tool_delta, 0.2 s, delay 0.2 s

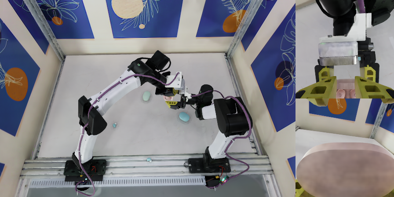R 95 796 491, -99 1 16, 15 -20 97, 58. L 117 715 472, 68 74 3, -18 21 -96, 18. Camera 961, -1 86 52, 100 1 0

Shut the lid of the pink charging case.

R500500500500500500459 L494501523500499498499
